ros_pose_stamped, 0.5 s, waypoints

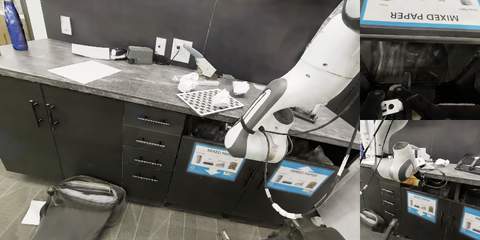R 628 -72 -80, 67 -10 -74, 18 98 4, 88. Camera 35 370 368, 81 -25 -53, -18 -97 19
pose: {position: {x: 0.6280, y: -0.0724, z: -0.0798}, orientation: {x: 0.092, y: 0.928, z: -0.016, w: 0.360}}
gripper: {position: 0.0884}

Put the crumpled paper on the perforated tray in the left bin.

pose: {position: {x: 0.6523, y: -0.0315, z: 0.0535}, orientation: {x: 0.039, y: 0.941, z: -0.008, w: 0.337}}
gripper: {position: 0.0883}
